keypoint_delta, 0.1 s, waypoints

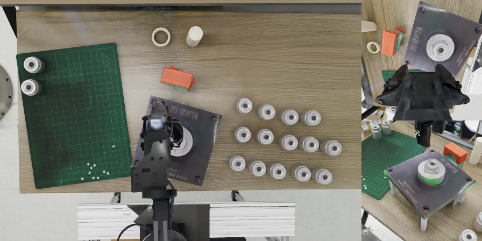R 0 701 -43, 6 100 7, 5 7 -100, 47. Camera 866, 5 100 -5, 100 -5 0

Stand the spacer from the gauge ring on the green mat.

R521493480492502488487498496
